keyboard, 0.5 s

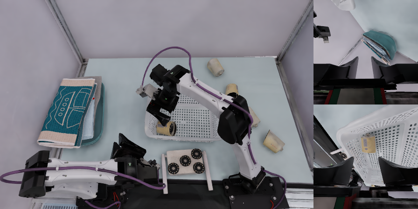R -9 821 458, -34 94 -8, 34 20 92, 82. L -189 772 327, -15 47 87, -55 69 -47, 45. Camera 959, -5 84 53, 100 6 0

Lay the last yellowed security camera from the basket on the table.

R> a3 f16 w2 q1 x1 L> a10 r4 w2 i2 q1
